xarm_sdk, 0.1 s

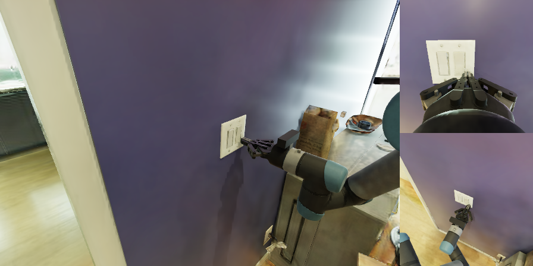R 575 -183 340, 98 -20 -1, -20 -98 -1, 1. Camera 341 439 688, 52 -74 -44, -82 -57 -1
arm.set_servo_cartesian([575.5, -183.1, 339.8, -117.8, -89.3, -73.9])
arm.set_gripper_position(12)

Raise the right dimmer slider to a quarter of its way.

arm.set_servo_cartesian([569.8, -181.0, 342.4, -110.7, -89.4, -81.0])
arm.set_gripper_position(1)
